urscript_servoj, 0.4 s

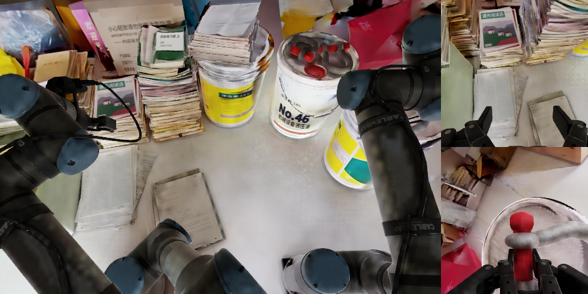R joints -92 -73 -97 -84 55 125, 408 -580 476, 19 -59 -78, -67 50 -55, 28. L joints -45 -55 -110 -86 73 40, 372 352 421, 46 0 -89, 3 -100 2, 87. Camera -86 9 1005, 55 -2 -84, -4 -100 -1
servoj([-1.6007, -1.2690, -1.6874, -1.4592, 0.9584, 2.1889]) # right
rq_move(174) # right
servoj([-0.7811, -0.9559, -1.9200, -1.5013, 1.2702, 0.6962]) # left
rq_move(1) # left

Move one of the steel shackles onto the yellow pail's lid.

servoj([-1.6446, -1.3316, -1.6338, -1.5366, 1.0318, 2.1578]) # right
rq_move(254) # right
